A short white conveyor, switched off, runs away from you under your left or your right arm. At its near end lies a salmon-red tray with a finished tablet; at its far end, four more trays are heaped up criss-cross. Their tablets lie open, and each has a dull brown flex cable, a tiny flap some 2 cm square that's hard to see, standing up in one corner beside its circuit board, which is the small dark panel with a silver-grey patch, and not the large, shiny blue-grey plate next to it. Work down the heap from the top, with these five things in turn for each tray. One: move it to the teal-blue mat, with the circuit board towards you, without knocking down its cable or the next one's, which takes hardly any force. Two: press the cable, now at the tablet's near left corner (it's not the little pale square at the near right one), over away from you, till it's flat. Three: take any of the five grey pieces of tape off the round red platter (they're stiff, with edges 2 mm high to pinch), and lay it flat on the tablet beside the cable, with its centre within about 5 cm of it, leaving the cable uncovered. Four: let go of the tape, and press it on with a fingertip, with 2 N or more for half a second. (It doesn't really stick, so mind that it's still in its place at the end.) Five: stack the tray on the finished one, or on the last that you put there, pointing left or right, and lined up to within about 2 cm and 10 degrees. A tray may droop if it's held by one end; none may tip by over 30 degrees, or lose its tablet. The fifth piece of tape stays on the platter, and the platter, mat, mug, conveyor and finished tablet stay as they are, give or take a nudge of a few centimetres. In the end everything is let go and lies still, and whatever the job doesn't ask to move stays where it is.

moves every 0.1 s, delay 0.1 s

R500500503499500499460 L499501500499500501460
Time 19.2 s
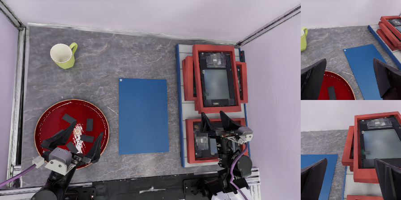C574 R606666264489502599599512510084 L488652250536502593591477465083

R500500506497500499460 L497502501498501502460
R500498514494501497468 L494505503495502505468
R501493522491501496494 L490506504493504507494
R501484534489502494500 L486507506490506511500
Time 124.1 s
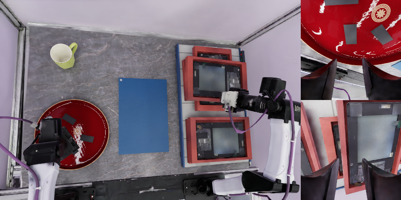C574 R623675280459587526506474596040 L466708225497600501582502557044

R487494513507495508500
R487494513507496508500
R487494512506496508500
R489495511505497506500
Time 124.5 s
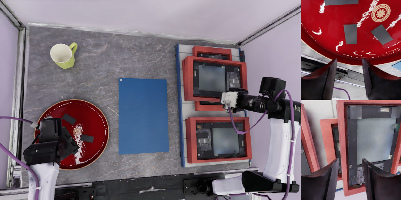C574 R622675280456586526504473596040 L466708225497600501582502557044

R493496508504498505500
R496497505503499503500
R498497502
hold
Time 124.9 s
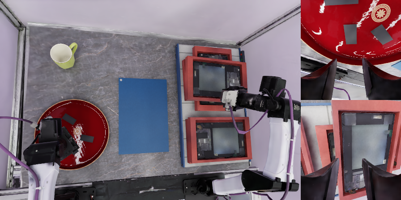C574 R620674283451583528503469595040 L466708225497600501582502557044

hold
R501500498
R501500498
R501500498
R501500498
R501500498
R501500498
R501500498
R501500498
R501500498
R501500498
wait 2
R504503498499500499505
R507506497498500499505
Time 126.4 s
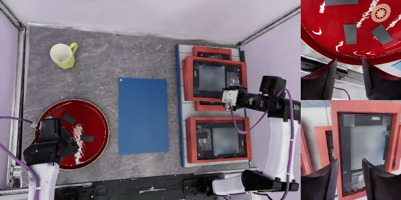C574 R620674283451582529503469595040 L466708225497600501582502557044

R514514495497500499500
R522523494496500499500
R526532493493500499500
R525534495491499499500
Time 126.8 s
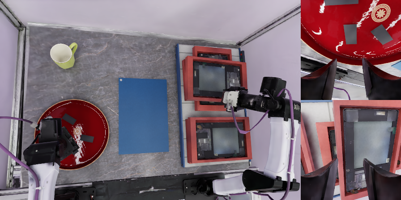C574 R624677282451583527504471596044 L466708225497600501582502557044

R517538498487498499500
R510543498483498500500
R505538499484498501500
R503528498487499500500
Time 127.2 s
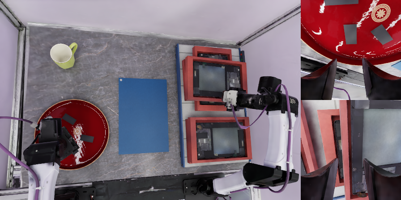C574 R629687281451586518504482598044 L466708225497600501582502557044

R502519498490499500500
R502516498492499500500
R502516498492499500500
R502517498493499500500
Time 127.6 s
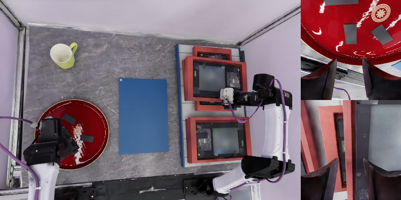C574 R629692281451587511504490599044 L466708225497600501582502557044

R502516498495499500500
R502515499496499500500
R501514499497499500500
R501516499496499500500
